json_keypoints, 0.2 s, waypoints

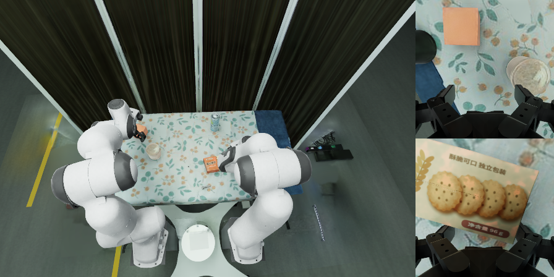R 354 -240 30, 1 2 -100, 44 -90 -1, 85. L 490 352 151, 2 3 -100, -33 -94 -3, 85. Camera -106 -23 1238, 47 -3 -88, -3 -100 2
{"right": {"points": [353.1, -241.9, 150.1, 330.9, -193.0, 30.6, 377.0, -287.3, 29.5]}, "left": {"points": [487.7, 348.2, 271.2, 473.3, 302.0, 149.4, 507.5, 401.2, 153.0]}}

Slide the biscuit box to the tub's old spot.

{"right": {"points": [375.3, -201.2, 145.1, 352.2, -153.6, 25.2, 398.2, -248.0, 24.9]}, "left": {"points": [512.1, 400.8, 281.2, 498.6, 350.2, 161.2, 525.3, 451.7, 161.3]}}
